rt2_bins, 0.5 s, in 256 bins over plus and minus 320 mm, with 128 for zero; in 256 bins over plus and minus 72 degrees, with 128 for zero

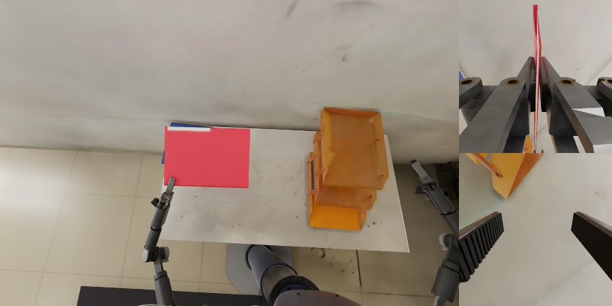R 510 -487 291, 89 46 5, -33 56 76, 73. L 408 473 230, 90 -30 32, -33 0 94, 4. Camera 265 226 1119, 29 2 -96, 4 -100 0

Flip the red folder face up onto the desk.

0 176 162 168 84 95 127 0 128 128 128 128 128 128 255
